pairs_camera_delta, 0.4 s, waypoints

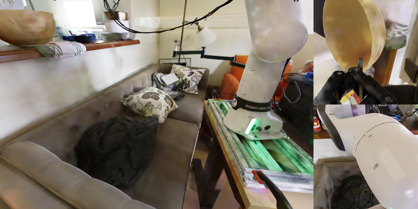R -442 -452 497, -67 54 51, 70 69 18, 70. Camera 681, 0 -87 -50

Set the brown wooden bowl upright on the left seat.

position x=-78 y=+63 z=+67 rotation rx=+0.2 ry=-0.2 rz=+0.7 grip=+1
